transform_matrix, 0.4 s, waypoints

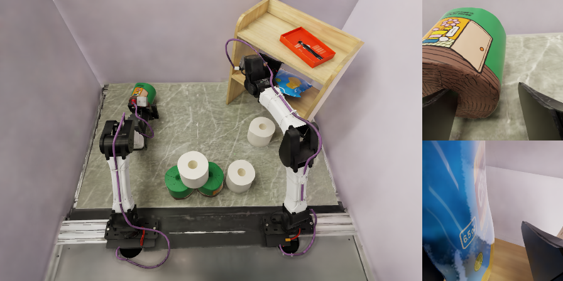R 559 -285 296, 77 -55 -33, 27 -20 94, 83. L 590 302 57, 100 -6 3, -6 -100 0, 75. Camera -164 27 976, 51 -4 -86, -3 -100 2
right matrix: 0.581 0.266 0.769 0.559 0.814 -0.202 -0.545 -0.285 0.011 0.943 -0.334 0.296; gripper: 0.083
left matrix: -0.032 -0.064 0.997 0.590 -0.002 -0.998 -0.064 0.302 0.999 -0.004 0.031 0.057; gripper: 0.075

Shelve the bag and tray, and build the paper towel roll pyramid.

right matrix: 0.394 0.540 0.744 0.523 0.919 -0.216 -0.330 -0.264 -0.017 0.814 -0.581 0.272; gripper: 0.084
